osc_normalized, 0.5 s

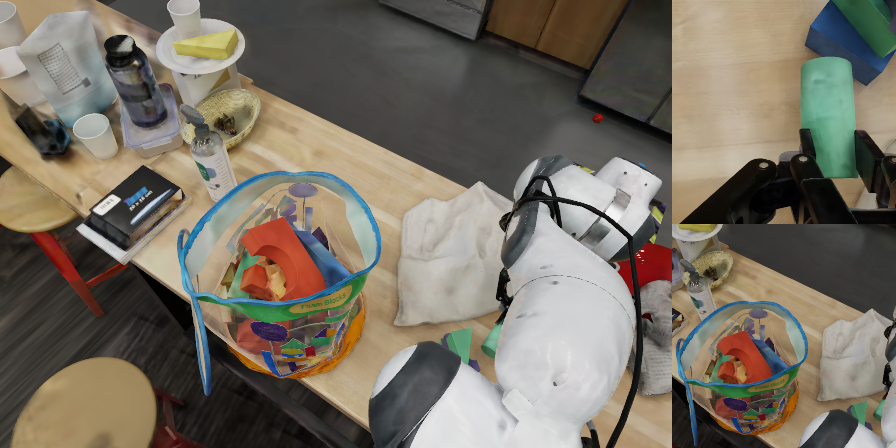R 561 -176 77, -52 19 -84, 28 96 4, 32. Camera 147 -10 882, 50 22 -83, 41 -91 0

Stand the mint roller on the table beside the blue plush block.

[0.000, -0.016, -0.160, 0.009, 0.023, 0.004, 1.00]
